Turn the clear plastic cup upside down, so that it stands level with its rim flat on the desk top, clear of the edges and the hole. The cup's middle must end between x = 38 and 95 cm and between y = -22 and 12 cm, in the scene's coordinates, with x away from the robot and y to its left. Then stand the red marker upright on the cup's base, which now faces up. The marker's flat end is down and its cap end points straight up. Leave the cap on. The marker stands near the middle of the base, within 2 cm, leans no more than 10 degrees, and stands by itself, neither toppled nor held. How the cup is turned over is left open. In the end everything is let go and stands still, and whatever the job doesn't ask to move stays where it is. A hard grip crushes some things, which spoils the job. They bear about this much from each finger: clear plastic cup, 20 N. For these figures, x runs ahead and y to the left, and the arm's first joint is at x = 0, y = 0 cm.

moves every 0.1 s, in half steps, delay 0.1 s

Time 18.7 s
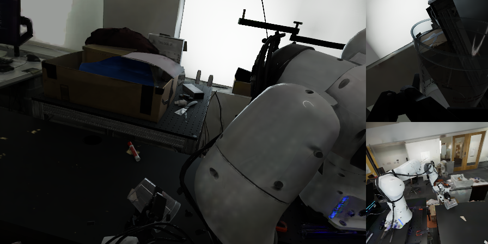C526 R497613372509494599435576511080e555521326

R496508513510486651500
R496506513510486651500
R497514515508490606500
R497520517504492562500
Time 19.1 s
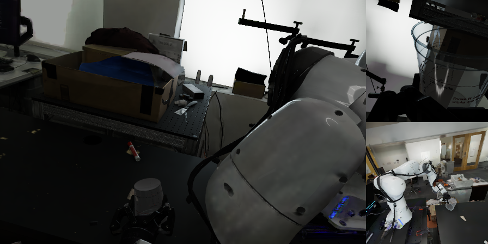C526 R497614371509494599401513510080e559523322

R495532519501494528500
R494536522499496514500e510528490
R492536520498496509500e510530490
R488532514499496506500
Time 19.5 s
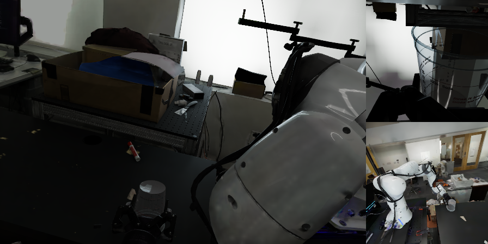C526 R498617373509494599400502509080e560525321

R488530510499496504500
R487528508499496504500
R488528510
R488528512
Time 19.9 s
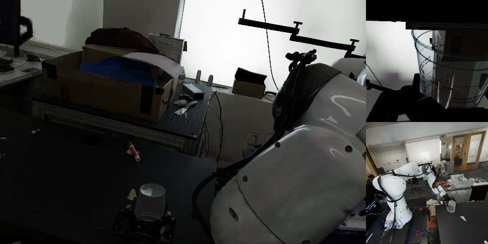C526 R499620373508493599400502508080e561528320

R488524512
R488518512e507516495
R488514510e507512495
R487510508
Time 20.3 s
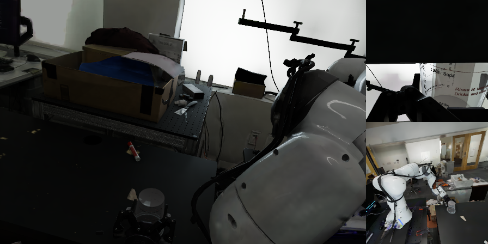C526 R499622374509493599400501509080e561530320

R487510507
R487510508
R489508508
R493506507
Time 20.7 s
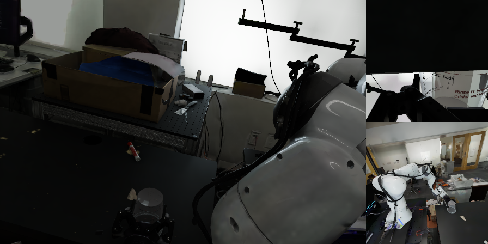C526 R497623374507494600400500507080e562531319

R497502505
hold
hold
hold
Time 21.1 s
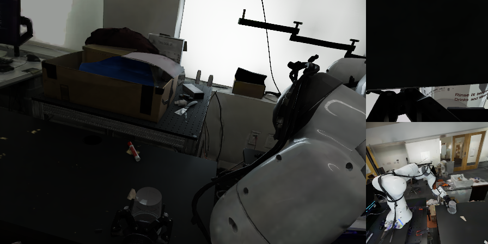C526 R497623375507494600400499507080e562531319

hold
R502502500500500498508
R502502500500500498508
R502500500500500500506
hold
R502496500
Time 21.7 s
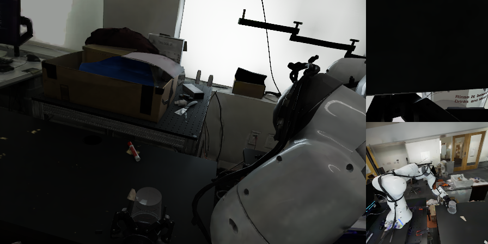C526 R497624375507495600400500507088e562530319

R502496500
R502496502
R502496500
R502496502
R502496502
R500462492498500498500
R499430484494500499500
R500402478489498498500
R499384474487498496500
R500390488478496494500
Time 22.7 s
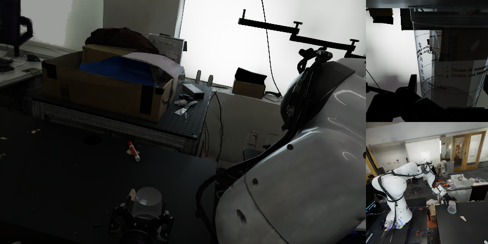C526 R496614372507496600400499507088e563523318

R497402507472492491500
R495424538463488489500e523328524
R493438558457486486500e523324545
R496450574450484485500
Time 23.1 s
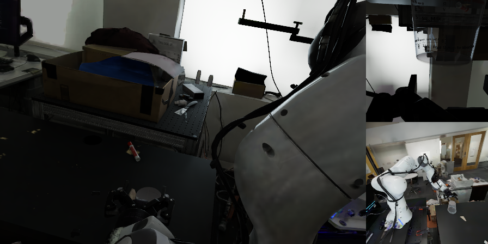C526 R493603373504511599400503504088e565504320

R498458578448484485500
R500462577444484484500
R502464575442484484500
R500468575440484485500
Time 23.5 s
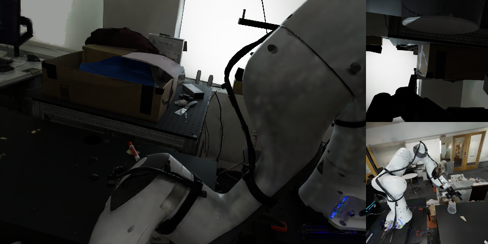C526 R489598385500534594400509496088e567484329

R500470573441482487500
R497476572441482487500
R497482572442482486500
R493490572443482488500
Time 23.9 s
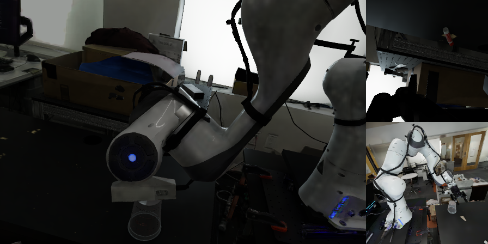C526 R487596398497559580402513487088e568468345

R489494573445482488500
R488502576447482490460
R486510576447482490460
R493508548460488493464
